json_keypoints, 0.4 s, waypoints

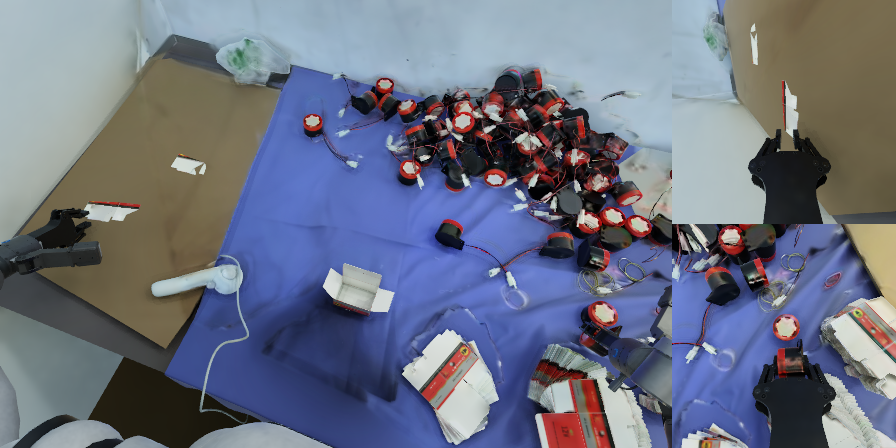R 441 -413 57, 46 -17 -87, -36 -93 -1, 41. L 321 696 58, 79 13 -60, -59 -10 -80, 21. Camera 115 14 807, 45 16 -88, 34 -94 0
{"right": {"points": [386.6, -392.7, 161.9, 452.5, -385.0, 57.4, 430.5, -441.5, 56.9]}, "left": {"points": [225.5, 681.1, 129.3, 308.6, 694.1, 41.3, 332.8, 698.4, 74.5]}}

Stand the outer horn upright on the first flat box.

{"right": {"points": [376.2, -350.0, 229.4, 455.1, -346.4, 138.5, 450.3, -365.7, 135.8]}, "left": {"points": [202.3, 640.6, 201.8, 297.3, 635.8, 123.8, 321.6, 642.3, 171.9]}}
